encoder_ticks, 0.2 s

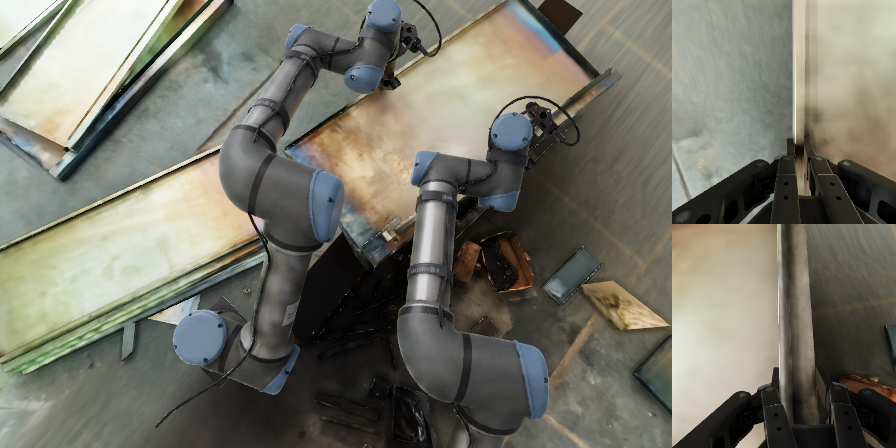R joints -57 -138 -57 -55 74 38, 843 49 337, 43 -6 -90, -15 -99 0, 38. L joints -67 -133 -66 -66 88 31, 777 432 286, 9 -1 -100, -15 -99 0, 11. Camera 165 15 1511, 19 18 -97, 70 -72 0
1404,479,1397,1421,2885,2486,38,1289,529,1301,1297,3045,2402,11

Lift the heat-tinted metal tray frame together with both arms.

1412,505,1348,1436,2880,2507,0,1293,537,1286,1302,3041,2422,0
